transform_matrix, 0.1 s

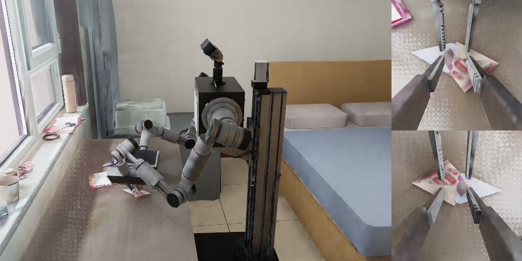R 445 -12 19, 15 63 -76, 98 -21 1, 32. L 451 21 27, -12 -60 -79, -98 19 1, 31. Base. Camera 256 1520 850, -5 -94 -34, -100 5 0
right matrix: 0.154 0.977 0.145 0.445 0.746 -0.212 0.632 -0.012 0.648 0.011 -0.762 0.019; gripper: 0.032
left matrix: -0.144 -0.982 -0.122 0.451 -0.776 0.189 -0.601 0.021 0.614 0.008 -0.790 0.027; gripper: 0.031
base: 0.000 0.000 0.000

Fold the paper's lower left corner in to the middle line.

right matrix: 0.158 0.978 0.139 0.444 0.758 -0.210 0.618 -0.016 0.633 0.008 -0.774 0.017
left matrix: -0.156 -0.980 -0.125 0.450 -0.809 0.200 -0.553 0.029 0.567 0.015 -0.823 0.033
